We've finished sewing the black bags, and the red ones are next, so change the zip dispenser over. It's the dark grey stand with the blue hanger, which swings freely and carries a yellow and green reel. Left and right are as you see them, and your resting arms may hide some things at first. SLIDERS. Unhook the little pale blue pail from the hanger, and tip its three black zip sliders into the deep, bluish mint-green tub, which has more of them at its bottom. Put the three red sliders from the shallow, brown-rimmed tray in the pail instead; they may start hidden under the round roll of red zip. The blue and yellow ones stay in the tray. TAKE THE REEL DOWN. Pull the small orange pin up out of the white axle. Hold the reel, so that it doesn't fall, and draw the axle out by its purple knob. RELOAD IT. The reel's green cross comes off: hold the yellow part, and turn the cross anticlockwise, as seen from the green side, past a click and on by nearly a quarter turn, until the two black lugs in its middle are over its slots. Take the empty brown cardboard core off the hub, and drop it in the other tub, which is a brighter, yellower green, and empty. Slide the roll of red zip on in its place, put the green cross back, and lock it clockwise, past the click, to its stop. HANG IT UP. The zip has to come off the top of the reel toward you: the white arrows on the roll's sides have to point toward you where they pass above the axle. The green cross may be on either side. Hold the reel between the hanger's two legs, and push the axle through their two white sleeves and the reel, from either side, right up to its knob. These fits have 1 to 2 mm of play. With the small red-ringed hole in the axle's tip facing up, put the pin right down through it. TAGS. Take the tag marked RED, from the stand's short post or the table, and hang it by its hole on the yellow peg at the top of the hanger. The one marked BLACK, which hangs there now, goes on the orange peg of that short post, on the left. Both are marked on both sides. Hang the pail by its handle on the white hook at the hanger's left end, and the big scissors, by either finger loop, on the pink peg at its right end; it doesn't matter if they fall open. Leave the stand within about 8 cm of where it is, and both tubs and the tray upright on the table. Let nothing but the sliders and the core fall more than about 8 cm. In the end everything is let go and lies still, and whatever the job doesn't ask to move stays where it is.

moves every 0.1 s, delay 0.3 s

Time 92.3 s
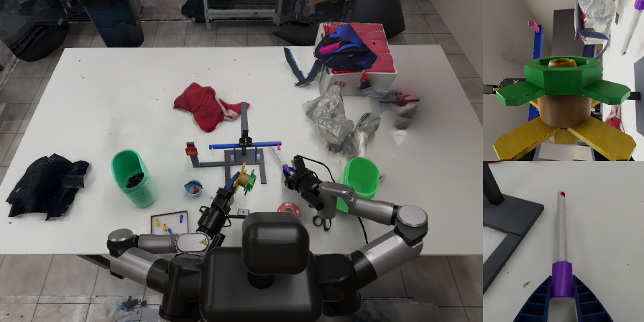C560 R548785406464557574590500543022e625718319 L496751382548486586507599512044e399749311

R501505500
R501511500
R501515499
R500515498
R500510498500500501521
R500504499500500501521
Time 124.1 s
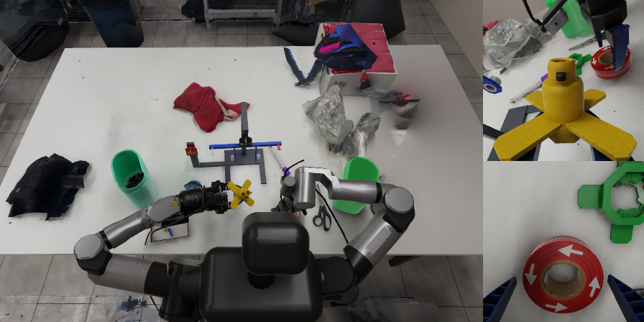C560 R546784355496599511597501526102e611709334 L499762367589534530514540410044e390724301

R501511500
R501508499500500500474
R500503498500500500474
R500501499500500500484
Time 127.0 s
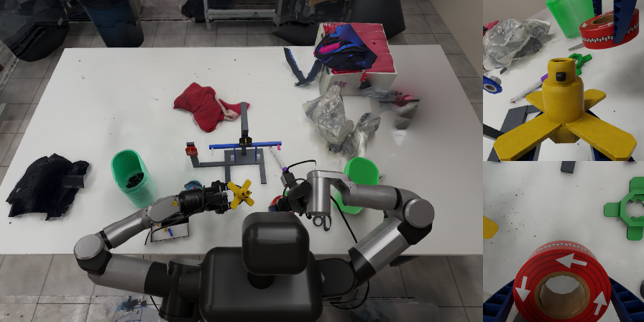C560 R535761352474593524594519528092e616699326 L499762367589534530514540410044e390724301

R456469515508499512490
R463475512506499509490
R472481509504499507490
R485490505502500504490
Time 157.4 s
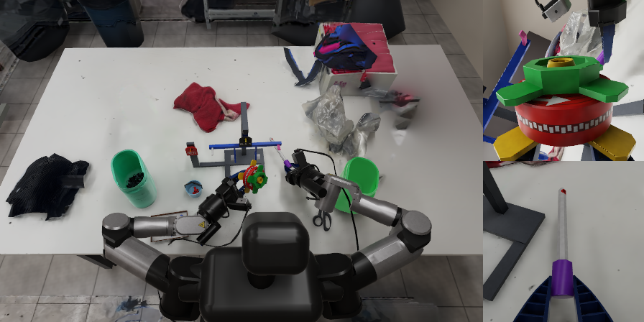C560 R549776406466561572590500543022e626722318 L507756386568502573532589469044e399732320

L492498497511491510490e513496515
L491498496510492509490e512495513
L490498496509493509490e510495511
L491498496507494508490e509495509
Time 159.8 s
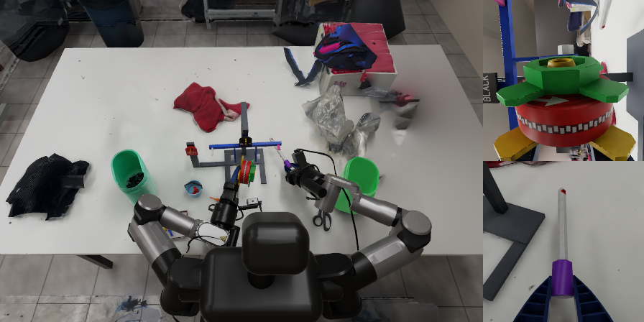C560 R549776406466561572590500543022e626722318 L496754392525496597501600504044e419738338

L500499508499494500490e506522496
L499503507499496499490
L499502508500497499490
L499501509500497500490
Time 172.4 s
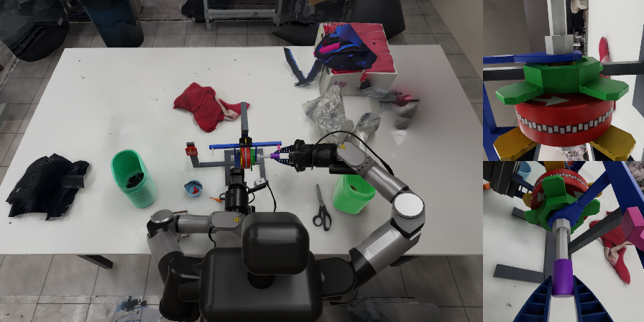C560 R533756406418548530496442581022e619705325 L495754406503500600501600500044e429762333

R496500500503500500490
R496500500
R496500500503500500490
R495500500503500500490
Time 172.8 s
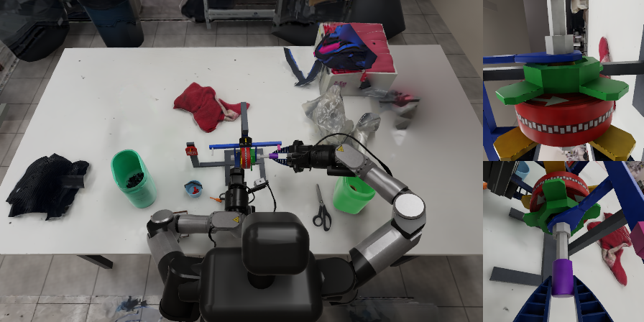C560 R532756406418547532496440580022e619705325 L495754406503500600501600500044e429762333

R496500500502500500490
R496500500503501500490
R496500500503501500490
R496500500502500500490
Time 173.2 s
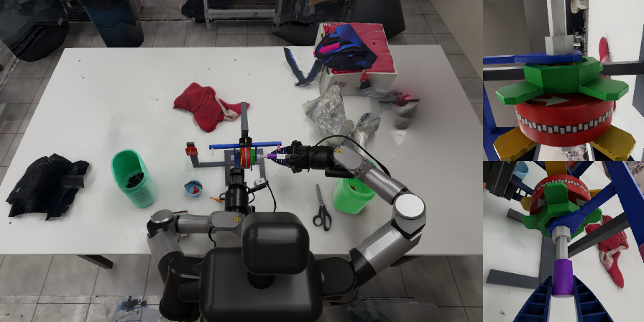C560 R530756406418546533496437578022e619706325 L495754406503500600501600500044e429762333

R497500501503500500490
R496500500503500500490
R495501499502500500490
R496500500502500500490
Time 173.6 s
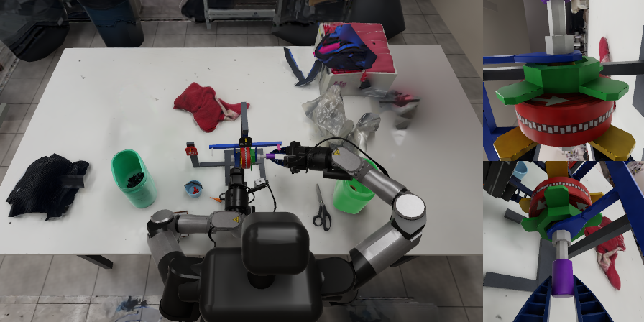C560 R529756406418545535496435576022e619706325 L495754406503499600501600500044e429762333

R496500500503500500490
R496501500503500500490
R496501500503500500490
R496501500
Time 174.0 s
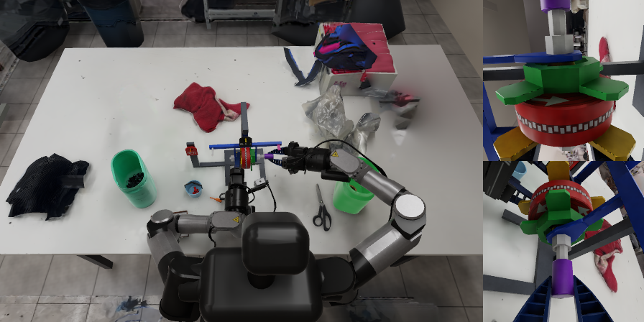C560 R527756406418544536496432574022e619706325 L495754406503499600501600500044e429762333

R495501499502500500490
R495500500503501500490
R495500500
R496501499502500500490
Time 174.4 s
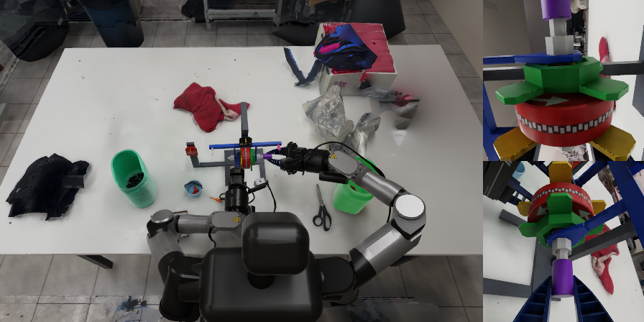C560 R526756406418543537496430571022e620707325 L495754406503499600501600500044e429762333

R496501500503500500490
R495501500
R495501499502500500490
R497500499
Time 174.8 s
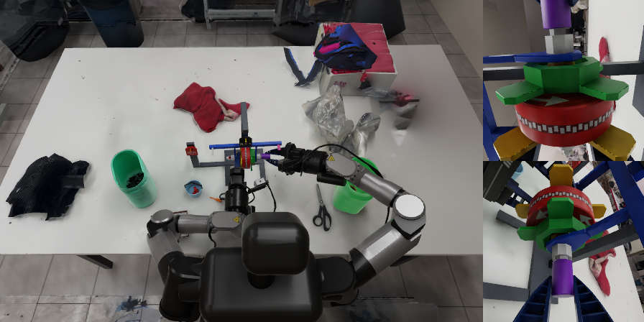C560 R524756406418541539496428569022e620707325 L495754406503499600501600500044e429762333

R498500499
R498500500
R498500499
hold
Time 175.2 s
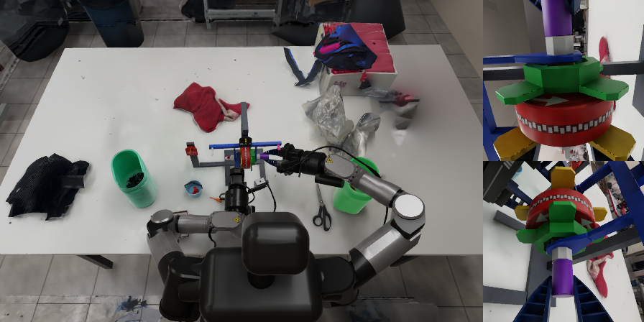C560 R523756406418540540496426567022e620707325 L495754406503500600501600500044e429762333

hold
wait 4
L500500500500500500517
L500500500500500500517
L500500500500500500514
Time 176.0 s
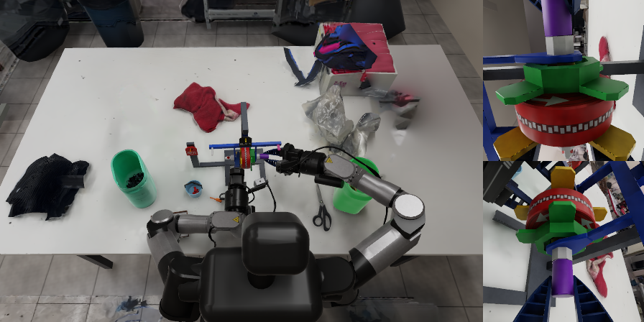C560 R523756406418540540497426567022e619707325 L495754406502500600501600500044e429762333

hold
hold
hold
hold
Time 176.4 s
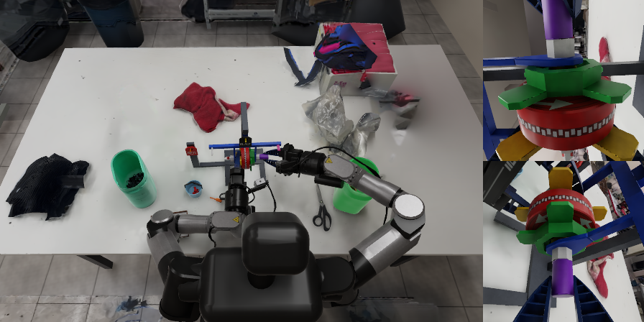C560 R522756406418540540496426567022e619707325 L495754406503499600501600501059e429762333

L500500494500502500500
L500500488500505500500
L499501485500507500500
L498501485500507500500
L499502486501507500500e480500487
L499502487501507500500e481499487
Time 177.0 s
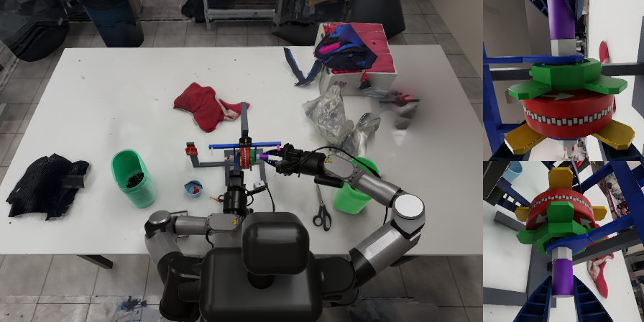C560 R522756406418540540497426567022e619707325 L495754403507499600501600501059e426762331

L498503492500504500500
L499501492501505500500
L500501490501506500500
L498502490501506501500
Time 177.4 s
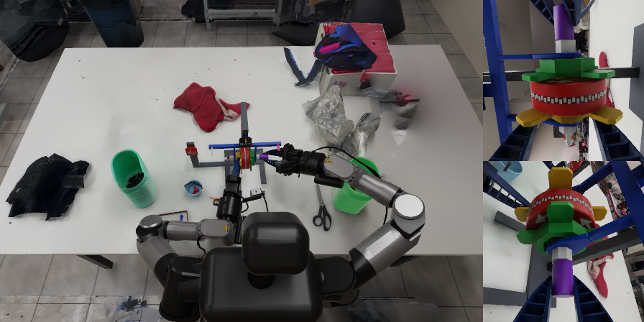C560 R522756406418540540496426567022e619707325 L495754398517498599502600502059e419761327

L499501491501506500500
L498501492501505500500
L499501495
L499501496501503500470
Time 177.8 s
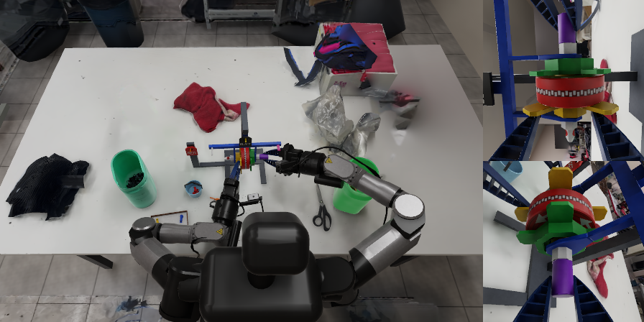C560 R522756406418540540496426567022e619707325 L495753394525496597502600504059e414758324

L500499495502503500470
L499500495502503500482
L500500495501503500500
L499500496501503500500
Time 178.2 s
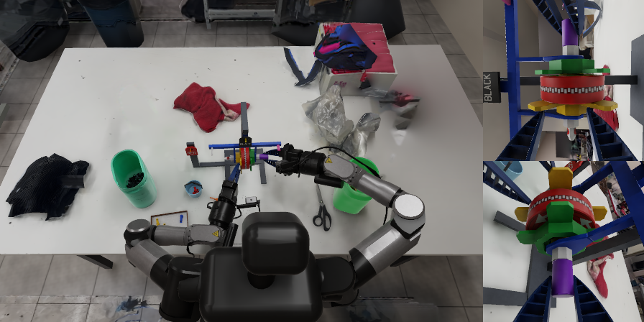C560 R522756406418540540496426567022e619707325 L495753392530493595503600506041e410756321

L500499496501503500500
L499500496501502500500
L500500496501502500500
L500501496501503500500
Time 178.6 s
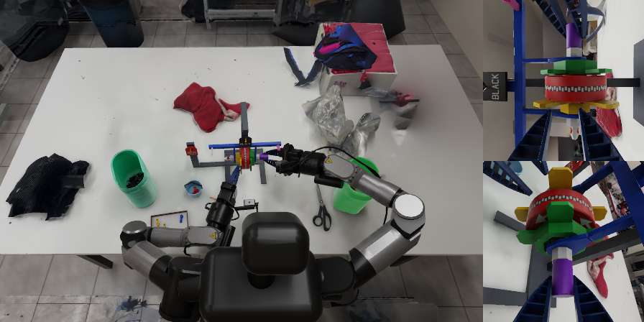C560 R522756406418540540496426567022e619707325 L495752390534491594504600508031e407755320

L500501497
L499501497500501500500
L500499496501502500500
L500499496501502500500
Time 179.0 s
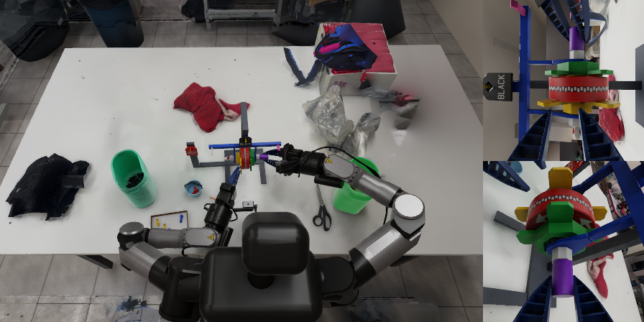C560 R522756406418540540496426567022e619707325 L495752389537489592505599510031e405753318

L499500496501502500500
L500500496501503499500
L500500497
L499501499
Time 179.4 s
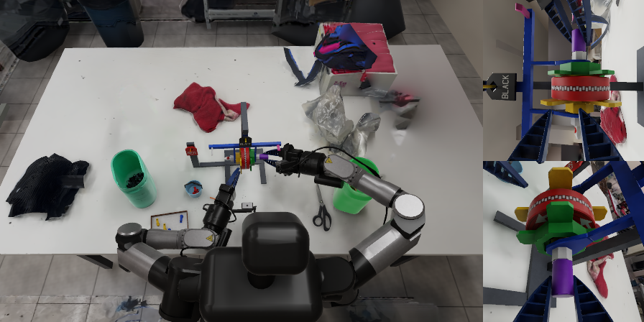C560 R522756406418540540496426567022e619707325 L495751388539487591505599511031e404752317

hold
hold
hold
hold
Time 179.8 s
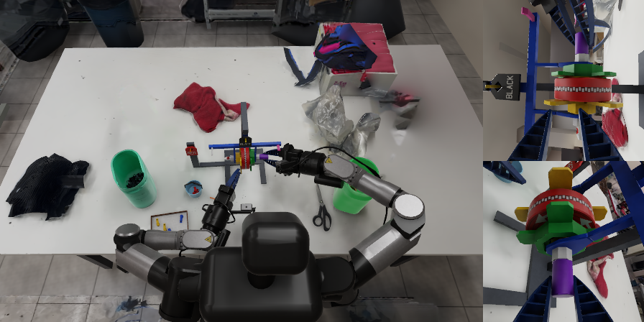C560 R522756406418540540496426567022e619707325 L495750387541486590506599512031e403751316

L501501500e500500500
L504499500501502501500e499498501
L509497499501505501500e498495501
L512494499502507501500e497492502
L515493499503509502500e497490502
L518492498503511503500e496488503
L519493496503512503500e496486503
L520494494502513504500e496484503
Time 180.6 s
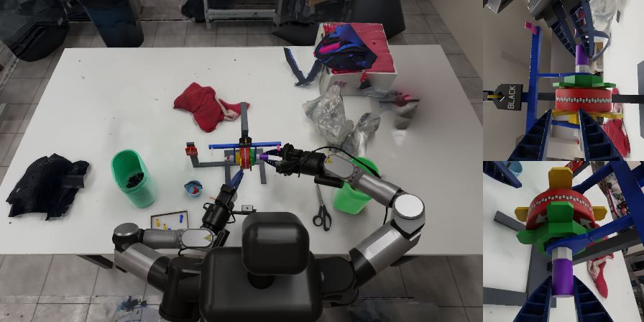C560 R522756406418540540496426567022e619707325 L499750386548486586506599512031e402749316

L520497493502515506500e495482502
L519498492501516507500e495481501
L517501491501515508500e495480501
L515504490499515509500e496480501
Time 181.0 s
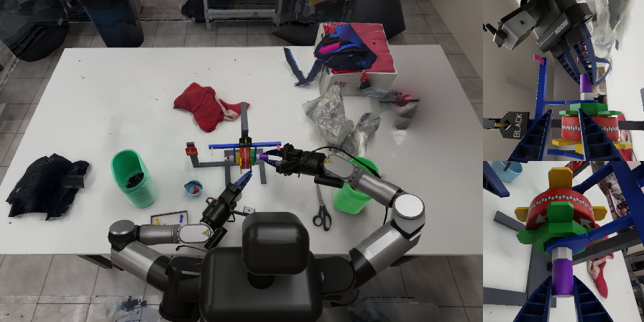C560 R522756406418540540496426567022e619707325 L508748383565487575504599514031e400744317

L512509489498515511500e495478500
L506511489497515512500e495477498
L501513489497514514500e495477497
L495515491496512515500e495478496
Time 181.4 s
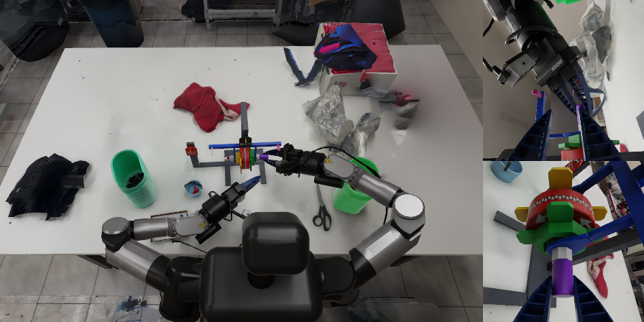C560 R522756406418540540496426567022e619707325 L516750378582498558495599511031e398736317

L490516492494510515500e496479495
L485517494494508516500e496479494
L480517495494507517500e497479494
L475516496494506517500e497480493
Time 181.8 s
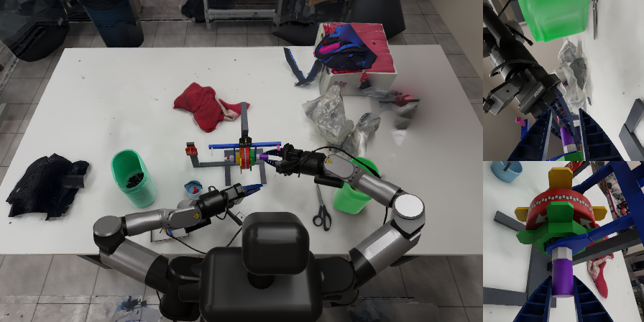C560 R522756406418540540496426567022e619707325 L516758372590519539477597505031e396727316

L472513497493503516500e497481492
L469511498493501516500e497483491
L467510499494501516500e498484491
L466507500494500515500e498486492
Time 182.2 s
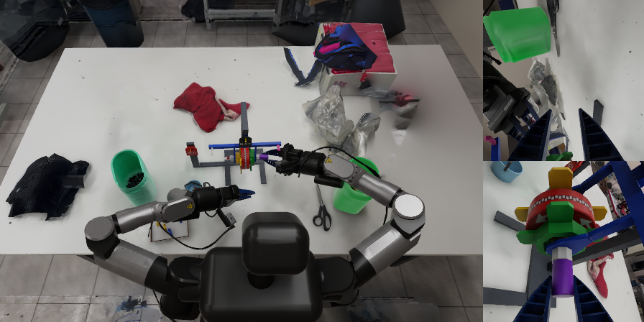C560 R522756406418540540496426567022e619707325 L507766368586544526455589498031e395719313

L467505499494498514500e498487491
L469503500495497512500e498488492
L472501500496497510500e499490493
L475500500496497509500e499492494
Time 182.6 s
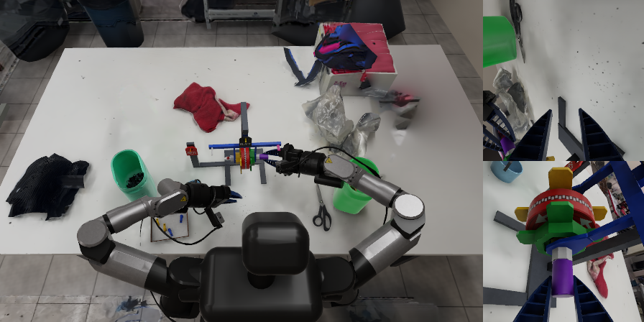C560 R522756406418540540496426567022e619707325 L494771366574565519436576488031e394713309

L480499500497498507500e500494495
L485498501499499505500e500495497
L491498501499499503500e500497498
L497498502e500499500
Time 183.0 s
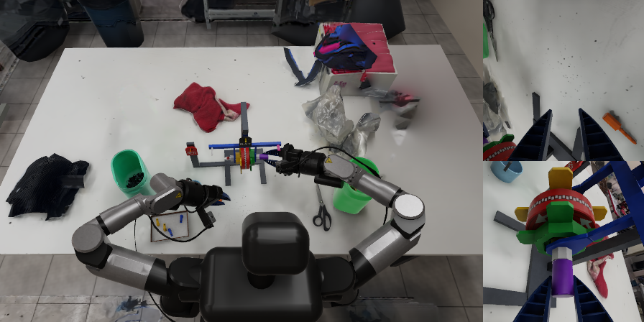C560 R522756406418540540496426567022e619707325 L483773364563576516426565480031e393709306

L500498502
L501498501
hold
hold
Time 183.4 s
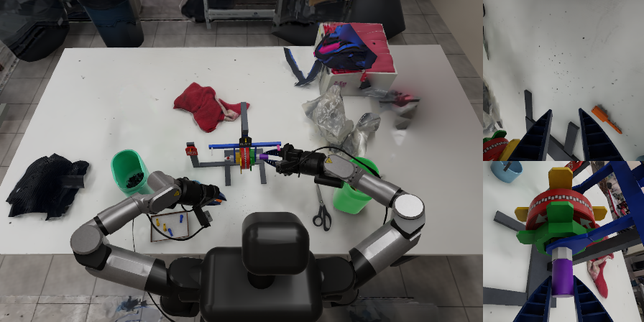C560 R522756406418540540496426567022e619707325 L480772364560579515424561478031e393708306

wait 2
L500500501e500500501
L501502500498498500500e501501503
L502504500494496501500e503502507
L503506500492495502500e505503512
L503507501490494503500e507503515
L503509500489492504500e509502518
L504509501488490506500e511501520
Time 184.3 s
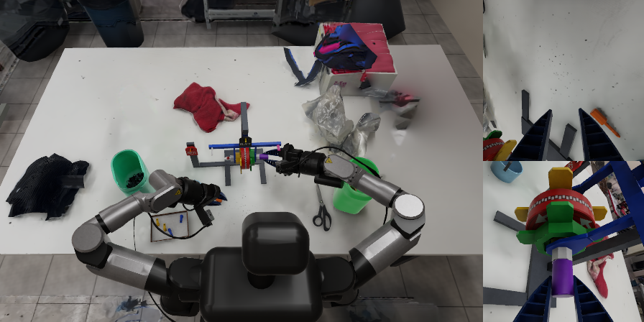C560 R522756406418540540496426567022e619707325 L480773364558580513425560472031e394709308

L503510501487490507500e513500523
L502510503488489509500e516498524
L500510503488487511500e518496524
L499509504489486512500e520494524
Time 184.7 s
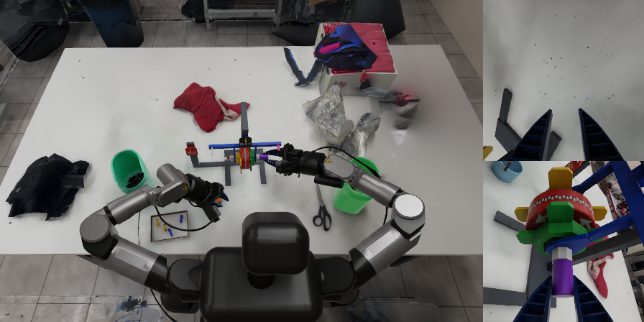C560 R522756406418540540496426567022e619707325 L481777364552585506427548452031e398709315

L497508506491486514500e522492522
L495506507493485515500e523490521
L493504508495485515500e523489518
L491502509497485515500e523488516
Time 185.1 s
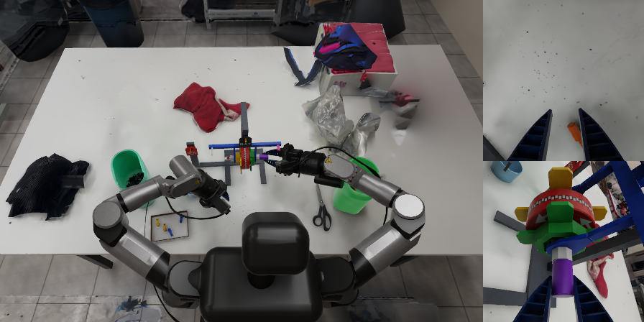C560 R522756406418540540496426567022e619707325 L481781365537593499433526430031e405708325

L491500510499485515500e522488514
L491498511500487513500e521488511
L491497510501489511500e518489508
L492496509502490510500e515491506
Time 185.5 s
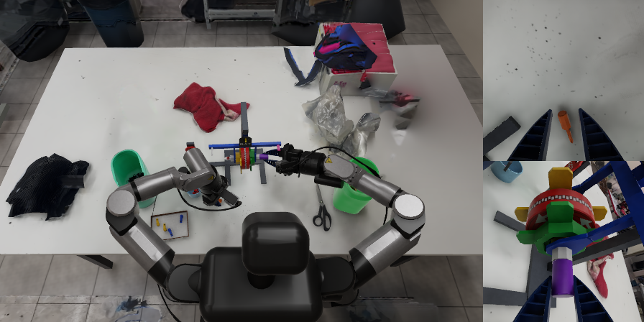C560 R522756406418540540496426567022e619707325 L478783368517599498448507415031e413703332

L494496507502492508500e512493505
L497498504501496504500e507496502
L498499502e502498500
hold
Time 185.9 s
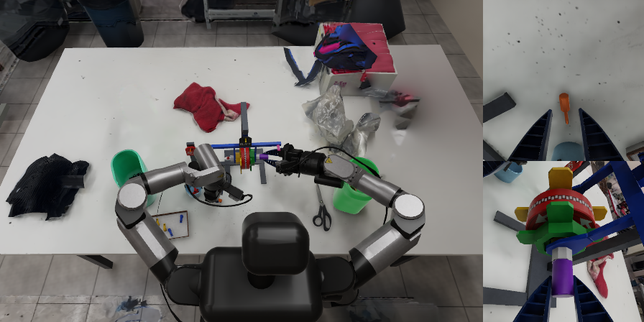C560 R522756406418540540496426567022e619707325 L474781372502600500462501407031e420700335

hold
hold
hold
L499506500
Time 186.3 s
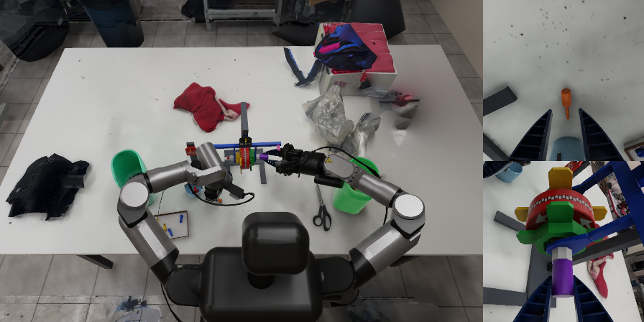C560 R522756406418540540496426567022e619707325 L474781373499600501464500407031e422699336

L499511500
L499515499
L500516498e504498501
L499516498e504497501
L499511499
L499511500
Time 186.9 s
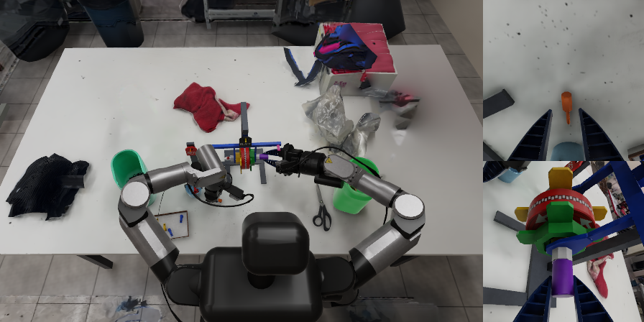C560 R522756406418540540496426567022e619707325 L473785373500600501464501407031e422700336

L500513499
L499510498500500500469
L500504498500500500469
L500501499500500500483
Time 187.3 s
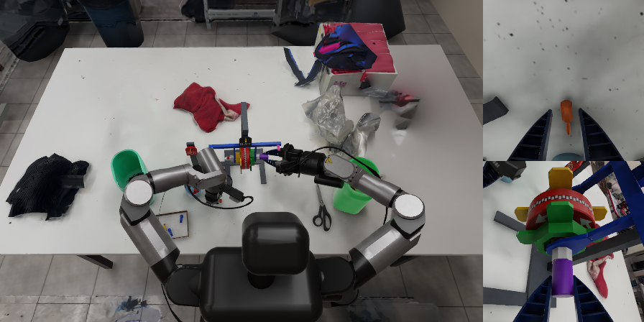C560 R522756406418540540496426567022e619707325 L473790373500600501464501407031e423699337

L500501499500500500489
L500501499500500500489
L500501499500500500489
L500488500
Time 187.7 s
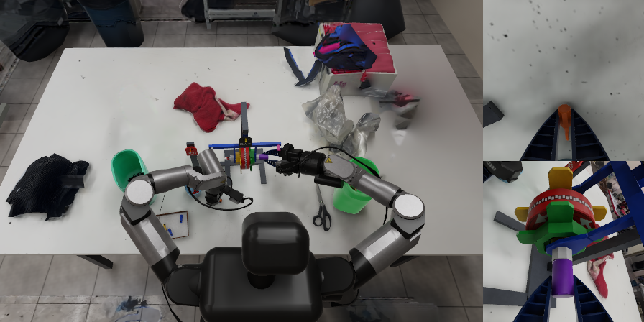C560 R522756406418540540496426567022e619707325 L473791373500600501464501407012e423700337

L500476500
L501467502
L501467502
L501480502
L501493502
hold
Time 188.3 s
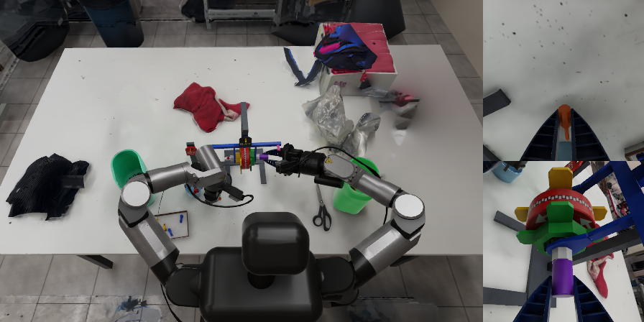C560 R522756406418540540496426567022e619707325 L473782372499600500464500407012e422697336

hold
L501496503500498496490
L502493505501496493490
L503489509502493488490
L505486510502491484490
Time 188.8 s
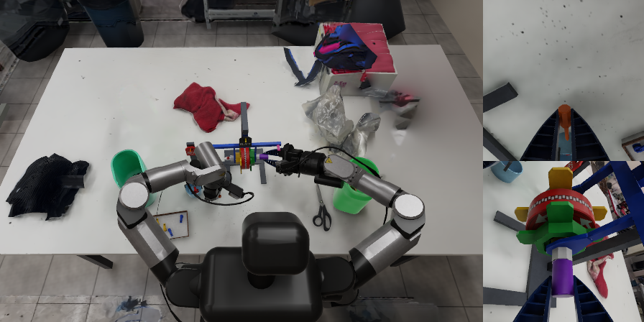C560 R522756406418540540496426567022e619707325 L473779373500600501465501407012e421696334

L504485511503490483490
L504485511503491483490
L504486510502491483490
L503486511502491483490
